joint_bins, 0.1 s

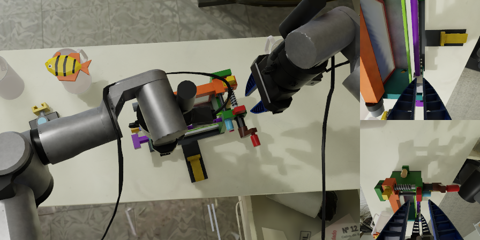R joints -82 -49 66 -67 -102 81 18, 452 -120 208, -7 25 -96, -96 -28 0, 34. L joints -71 38 -65 -91 68 87 99, 393 77 124, 5 0 -100, -96 -28 -5, 10. Camera 138 31 1125, 28 1 -96, 2 -100 0

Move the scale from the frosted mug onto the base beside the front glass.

128 128 128 128 128 128 128 87 128 129 128 128 128 128 128 0
